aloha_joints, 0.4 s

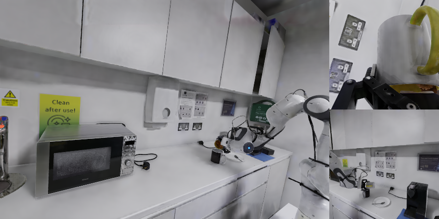R joints 35 -6 -33 -144 -140 140 37, 596 -44 148, 88 -38 -28, -40 -29 -87, 84. Camera -119 965 501, 86 -50 -10, -49 -86 12
[0.603, -0.103, -0.571, -2.521, -2.438, 2.450, 0.646, 0.95]

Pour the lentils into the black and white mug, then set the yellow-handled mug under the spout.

[0.624, -0.070, -0.517, -2.589, -2.453, 2.148, 0.574, 0.50]
